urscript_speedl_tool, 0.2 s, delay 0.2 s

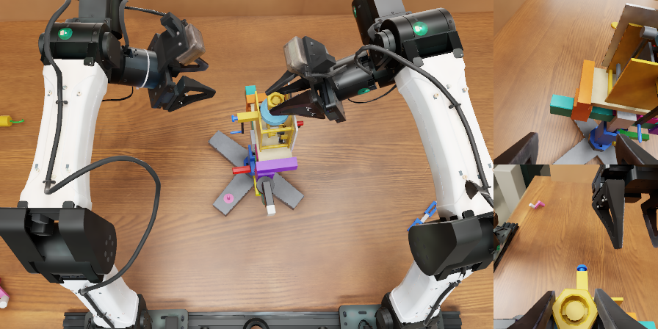R 47 566 305, -89 43 -13, -15 -1 99, 28. L -70 614 372, 82 55 16, 25 -10 -96, 54. Camera 913, 0 94 34, 100 0 0

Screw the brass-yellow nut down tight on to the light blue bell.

speedl(in_tool([0.000, 0.005, 0.002, -0.17, 0.03, 0.07]), a=5) # right
rq_move(255) # right
speedl(in_tool([0.000, 0.000, 0.000, 0.00, 0.00, 0.00]), a=5) # left
rq_move(115) # left
